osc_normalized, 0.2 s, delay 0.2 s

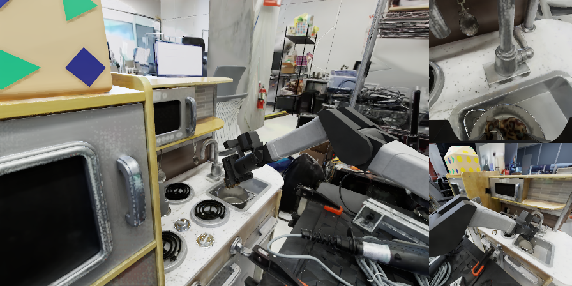R 636 -195 44, 73 -22 -64, -29 -96 0, 47. Camera 245 401 481, 59 -72 -36, -76 -65 5

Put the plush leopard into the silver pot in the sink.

[0.001, -0.001, -0.097, 0.000, 0.000, 0.000, -0.09]
